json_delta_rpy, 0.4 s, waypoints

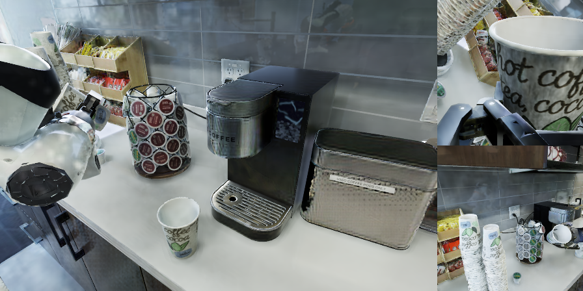R 436 56 264, 58 81 -6, 56 -35 75, 70. Camera 175 -558 474, 70 53 -48, 59 -80 -2

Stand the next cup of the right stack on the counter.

{"arm": {"position": {"x": -7.5, "y": -51.4, "z": -88.4}, "rotation": {"roll": 14.5, "pitch": 26.4, "yaw": -0.1}, "grip": 0.79}}
